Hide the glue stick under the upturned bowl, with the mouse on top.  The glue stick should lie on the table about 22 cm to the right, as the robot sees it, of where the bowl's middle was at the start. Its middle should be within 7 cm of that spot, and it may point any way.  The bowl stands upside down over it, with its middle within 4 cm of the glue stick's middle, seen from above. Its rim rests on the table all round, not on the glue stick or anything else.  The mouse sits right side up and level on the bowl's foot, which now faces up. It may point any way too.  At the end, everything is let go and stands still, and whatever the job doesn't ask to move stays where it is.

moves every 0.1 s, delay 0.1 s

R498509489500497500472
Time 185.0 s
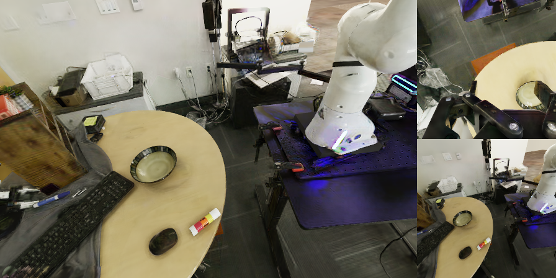C545 R505546410505599511481512403088e618463376

R496517478499494500472
R493526467499491500474
R491530461498489501485
R491532458498489501494
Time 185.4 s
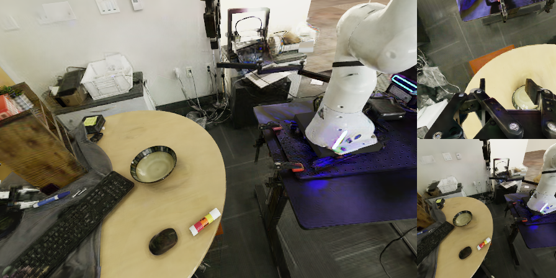C545 R504551403505599511487512402059e617462376

R493524469498492501500
R493524470498492501500
R492524468497491502500
R491528463497490502500
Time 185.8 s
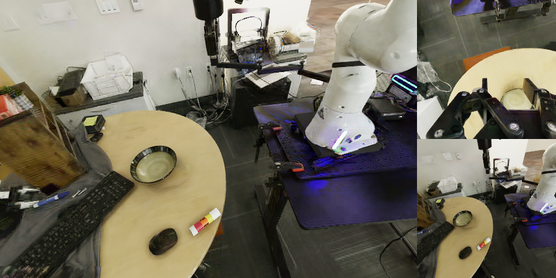C545 R502559394505599511496511401059e615462376

R494522470497492501500
R494524468497491501500
R492525467497491501500
R491528462497490501500
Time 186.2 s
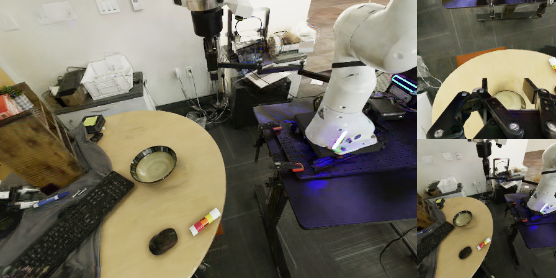C545 R501566385504599510505509401059e612462377

R493522469498492501500
R493524468498492501500
R492525467497491501500
R492528462497490501500
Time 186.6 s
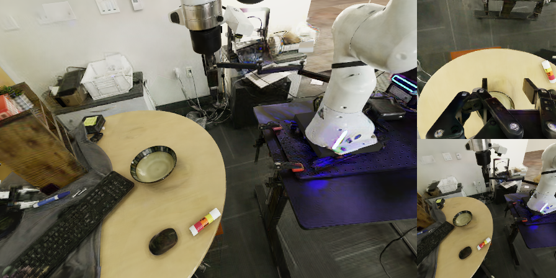C545 R499573376503600509513508401059e608461376

R493523470497492501500
R493524468497492501500
R492525467497491501500
R492528462497490501500
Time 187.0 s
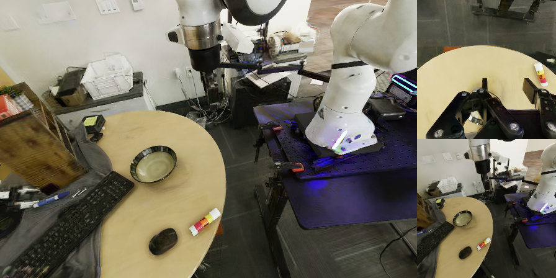C545 R497580367502600508521507403059e602461375

R494523469497492501500
R493524468497492500500
R492525467497491500500
R491528462497490501500
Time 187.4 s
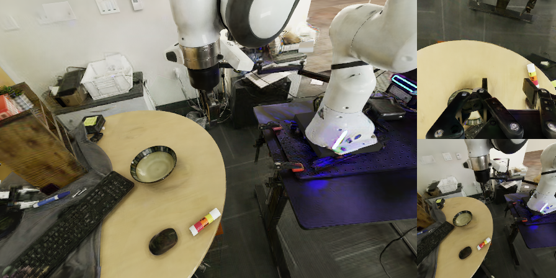C545 R496587358502600507530506405059e596461374

R492522469497492501500
R491523467497492500500
R490524466497491500500
R488527461497490500500
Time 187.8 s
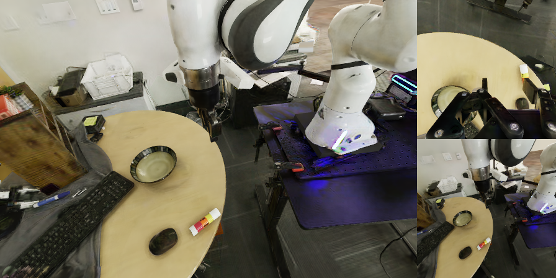C545 R495595349501600505538505408059e588462371

R489521468497492500500
R489524467497492500500
R488526466497492500500
R488529462497491501500
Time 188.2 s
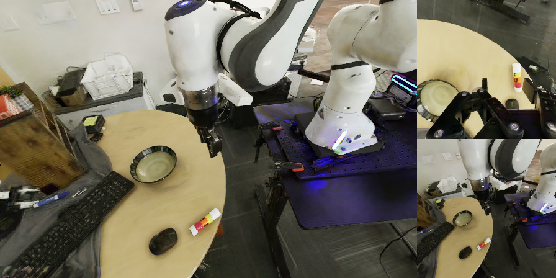C545 R493602340501600504546503411059e580463369

R490524468497493500500
R490527469498493500500
R488529469498494500500
R487533466498493501500
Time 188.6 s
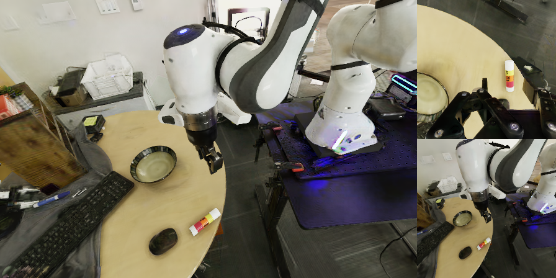C545 R492610332501600502551501414059e572466365

R489527473498494501500
R489530474499495501500
R489533474499495501500
R488535473499495501500
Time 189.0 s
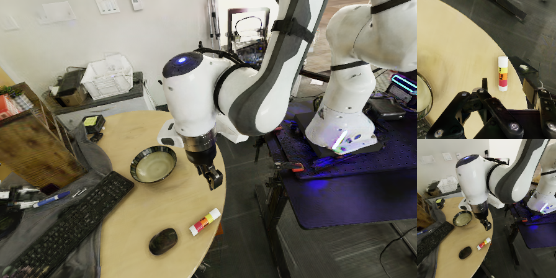C545 R491619324501600501556500417059e563471361

R490530476499497501500
R490528479
R490524482
R491521485
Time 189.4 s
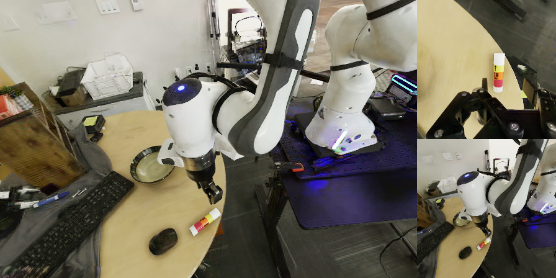C545 R490627318502600500559499419059e556476358

R492519487
R492516489
R492513491
R492511493501500502500
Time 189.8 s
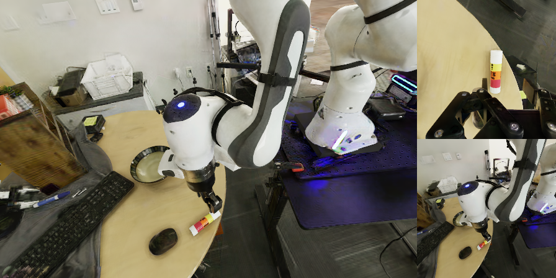C545 R489633315502600500559498419059e552479356

R492509494
R493509494
R493509494
R493507496
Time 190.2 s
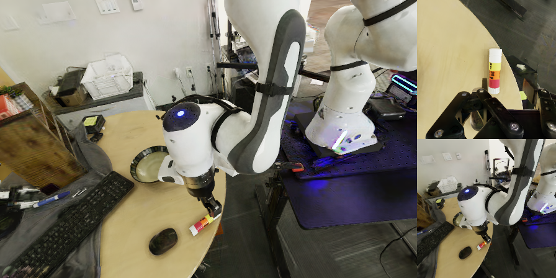C545 R489635314502600500560499420059e550481354

R493504498
R494502499
R494500499
R495500499
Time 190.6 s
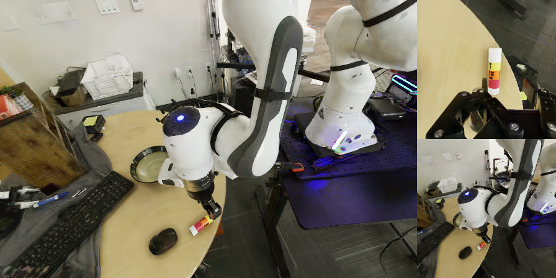C545 R488636313502600500560499420059e549482354

R495500499
R496500499
R497500499
hold
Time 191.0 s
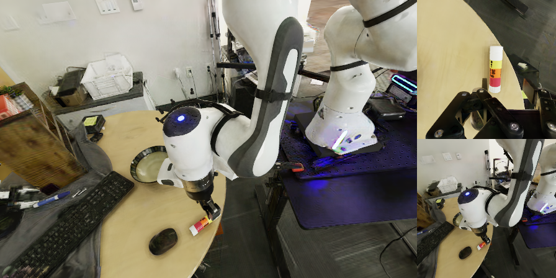C545 R487636313500600501559500419059e549482353

hold
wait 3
R497512500
R494525500
R493537500
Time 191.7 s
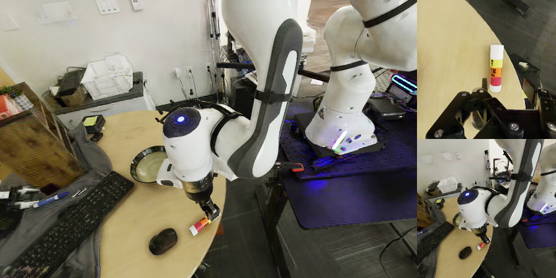C545 R487638313500600501559501419059e547484352

R493544499
R495547499
R496547498
R497541498
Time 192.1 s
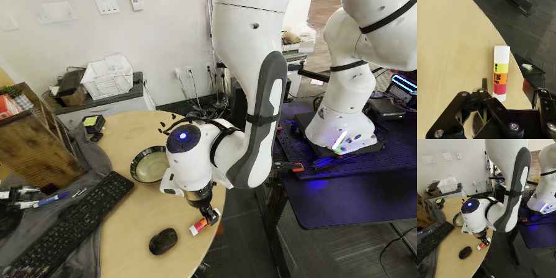C545 R486650314500600501559500419059e541492349

R497535497
R496525497
R496517498
R496508498
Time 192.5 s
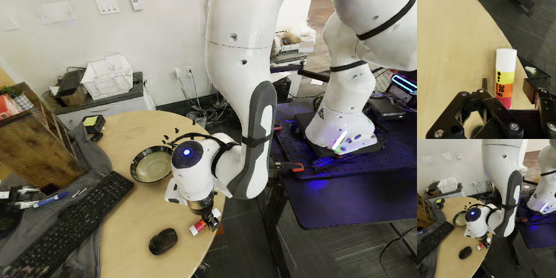C545 R486660313501600501559500419059e537499347

R497503499
hold
hold
R500499500500501500460
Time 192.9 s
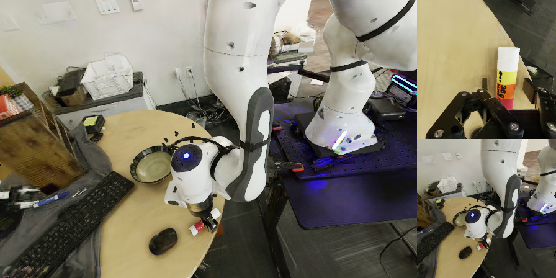C545 R485661313500600501559500419059e536500346

R501499500500501500460
R501499500500501500460
R501499500500500500460
R501499500500500500463
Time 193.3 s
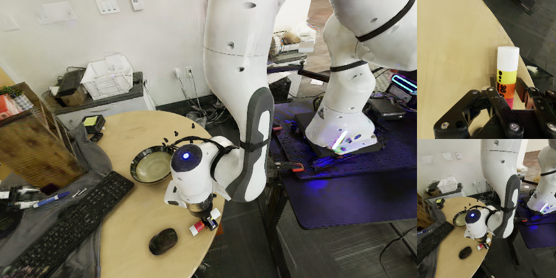C545 R485661313500600501559500419029e536500346

R500499501500500500471
R500499501500500500472
R500499501500500500472
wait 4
R501488500
R501477500
R501457500
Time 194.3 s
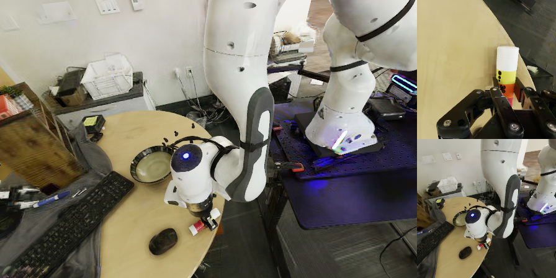C545 R484660313500600500559500419028e537499347

R503440501
R507447503
R510461503
R513478504500500497490
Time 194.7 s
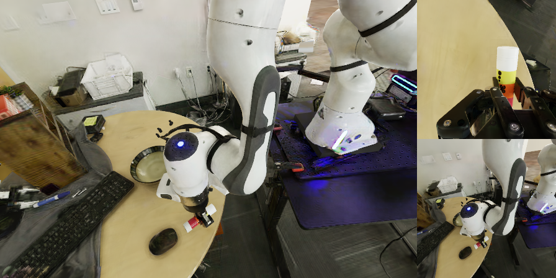C545 R482648312497600501559502419028e541493348

R513491504500501496490
R512496503499501496490
R510496502499501496490
R506495501
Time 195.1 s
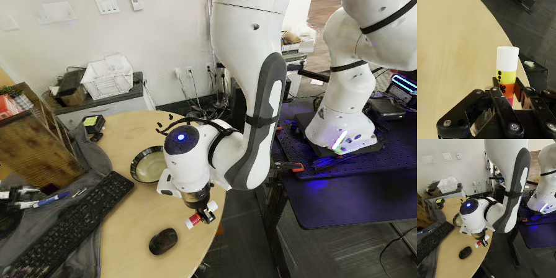C545 R484647313499600501559501419028e543490350

R503494501
R501495500
R501497499
hold
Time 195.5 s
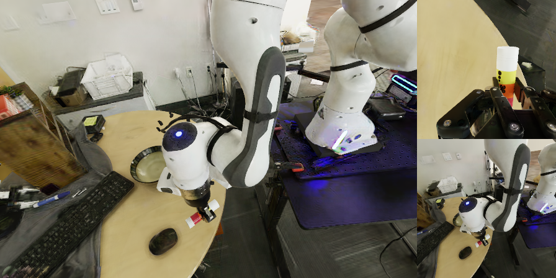C545 R485645313501600500558500418028e543489351

hold
hold
hold
hold
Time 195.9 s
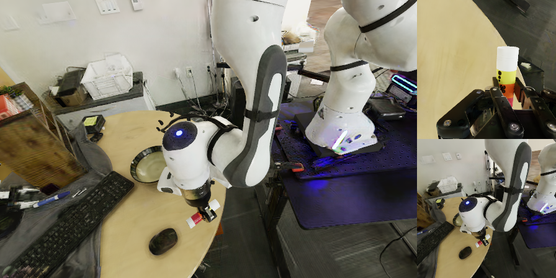C545 R485645313501600500558499419028e544488352

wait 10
R495490507500502501490
R491479514500504501490
R485474526500506501490
R482471537501507500490
R482473544501508500490
R489480534501505499490
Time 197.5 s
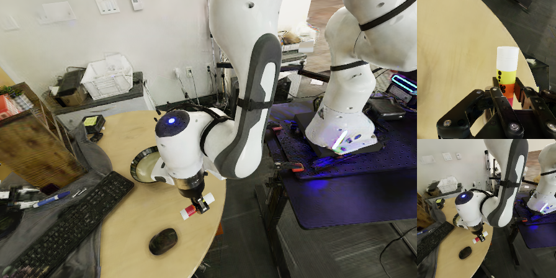C545 R479639321500600500552500415028e544486355

R490487534500505499490
R490492535500505499490
R487495540500506499490
R490496532500504499490
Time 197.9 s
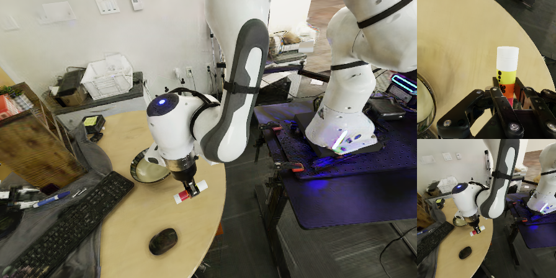C545 R474637331500600500547500412028e545484360

R487495533500505499490
R484495534500505499490
R480495538500506499490
R483496530500504500490
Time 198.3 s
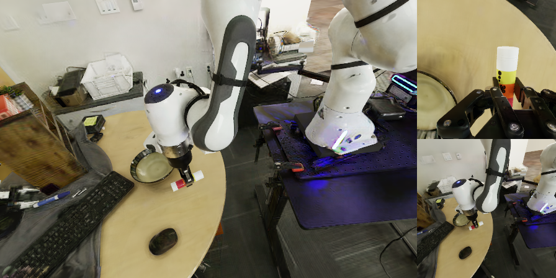C545 R470636342500600500542500409028e544484364

R482498532500505500490
R481500533500505499490
R479501538500506499490
R482502530500504499490
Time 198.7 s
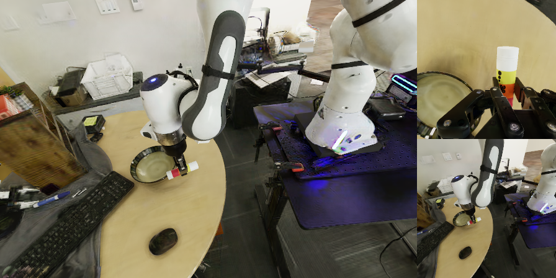C545 R465635352500600500537500407028e543485368

R480503531500505499490
R479504533500505499490
R476505537500506499490
R480505529500504499490
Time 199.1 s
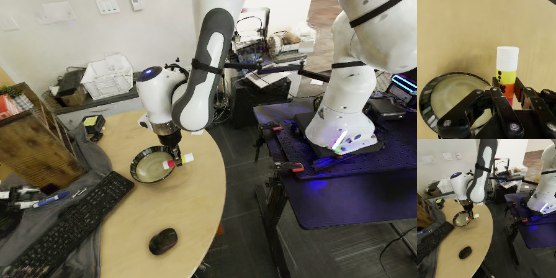C545 R460635362500600501532501405028e541486372

R480505532499505499490
R479505533499505499490
R476505538499506499490
R480505530500504499490
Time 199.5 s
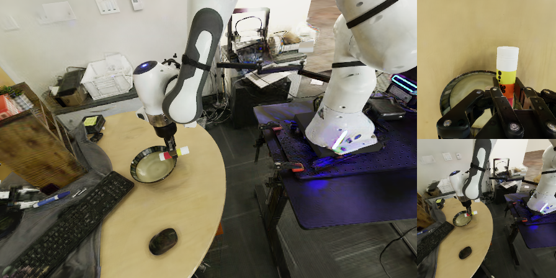C545 R455635372500600500527500404028e539488376

R479505532500505499490
R478506533500505499490
R475505538500506499490
R479505531499505499490
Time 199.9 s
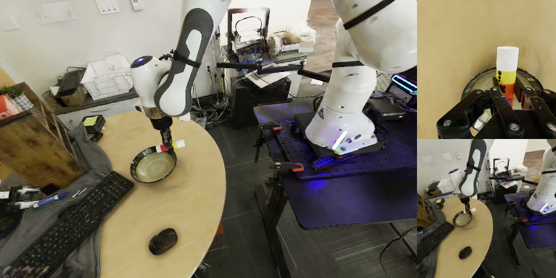C545 R450635382500600501522501402028e537491379

R478506533499505499490
R477506535499505499490
R475506539500506499490
R479506531500504499490
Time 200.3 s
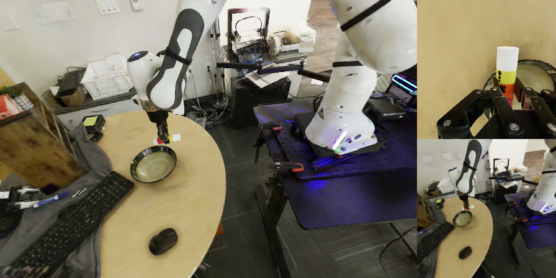C545 R445634391500600500517500401028e535493383

R479507532500505499490
R477507534499505499490
R475507540499506499490
R479507532499505499490
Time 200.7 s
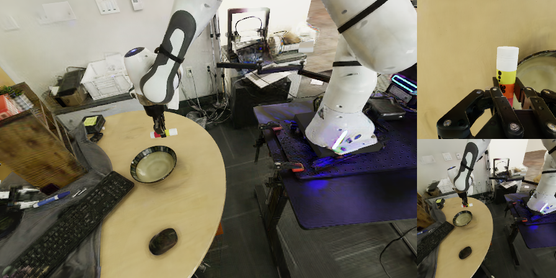C545 R439634402500600500511500401028e533498386

R479512534500505499490
R478517534500505499490
R476520536500505499490
R476529537500506499490
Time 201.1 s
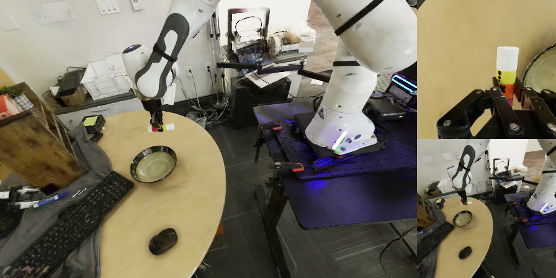C545 R434636412500600501506501400028e530504390

R476536536499506500490
R478538532499505500490
R480544528500504500490
R481547526500504499490
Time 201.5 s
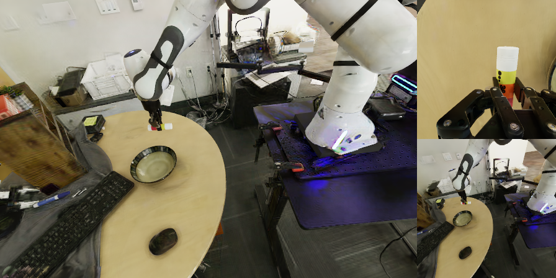C545 R429644421500600500500500400028e526515394

R483543521500503499490
R486540515
R490536510
R493528507
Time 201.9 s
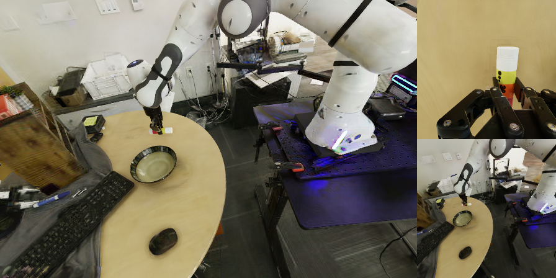C545 R427655425501600500498500400028e523526396

R495522505
R495513505
R496508505
R497505504500501500532
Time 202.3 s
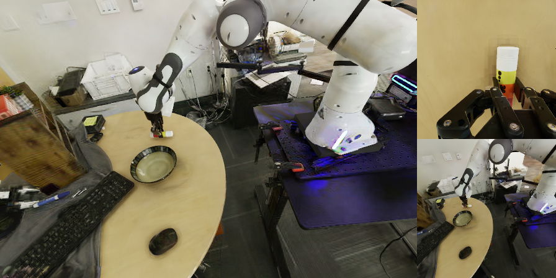C545 R425660426501600500499500400028e522531397

R499504504500501500532
R500504504500501500532
R501503503500501499523
R501499502500501499514
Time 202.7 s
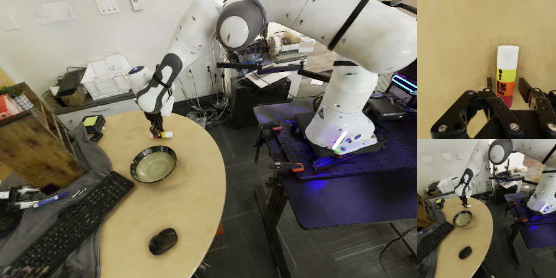C545 R425660426500600500498500400055e522532397

R500494501500501500505
R500473500497501500500
R501454499494501500500
R505443490487501500495
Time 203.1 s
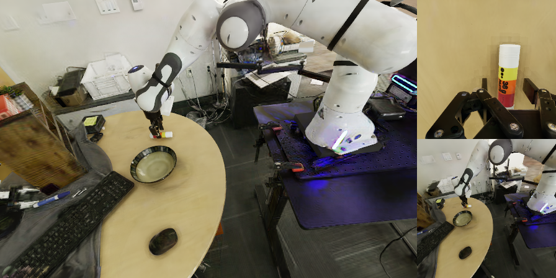C545 R424657427500600499497499400060e523530398

R509438479482500500495
R514450468478499500500
R519464460476498500500
R518480467483498500500
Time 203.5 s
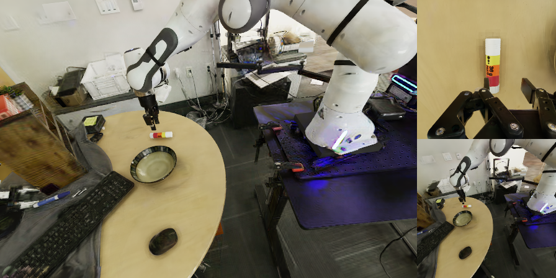C545 R424641422499598480496480402055e526523402

R518488468484499500500
R517491468485499500500
R516490468485499500500
R514490477490499500500
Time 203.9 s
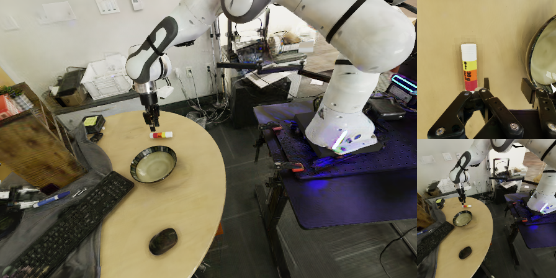C545 R426640414499594466497466406055e528521406

R513489481492499500500
R513489482492499500500
R513489482492499499500
R513490483493499499500
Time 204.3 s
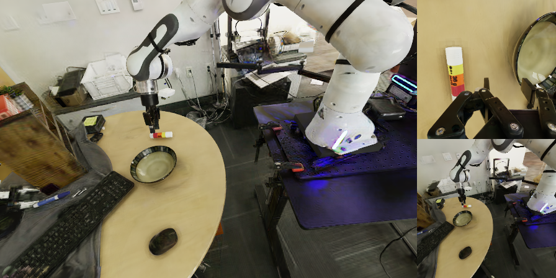C545 R427639409499590456497456410055e529521408

R513490485494499499500
R512491485494499500500
R512492485494499500500
R511493488495499500500
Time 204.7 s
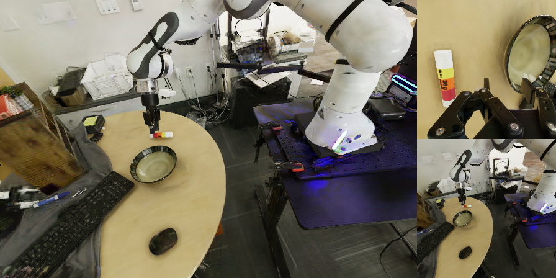C545 R428637406499587451497451413055e530521409

R511493491497499500500
R510494493
R510495494
R509495495
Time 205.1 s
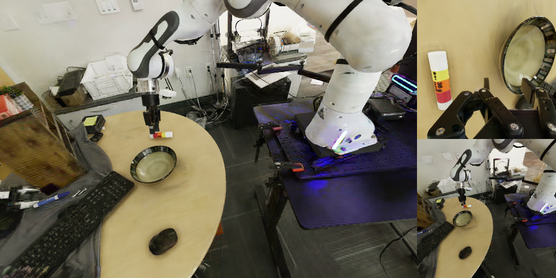C545 R428637405498586449497449414055e530520410

R509495495
R509495496
R508497497
R506499498
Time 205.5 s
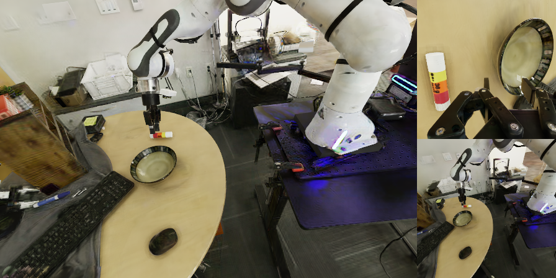C545 R430635404499585448498448415055e531519410

R504501499
R501503500
R498503500
R497503501
